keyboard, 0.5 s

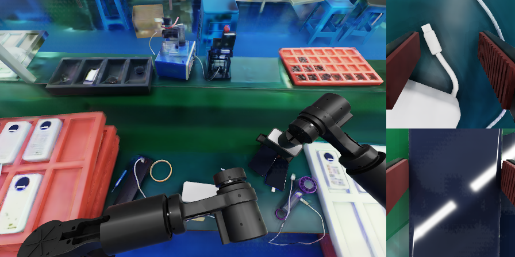R 332 648 274, 25 93 27, 75 -1 -67, 72. L 162 652 86, 26 97 3, 26 -4 -97, 50. Camera 681, 1 87 50, 100 -1 0

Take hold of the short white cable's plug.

R> x15 L> d1 r2 w5 i2 q8 l5 x7
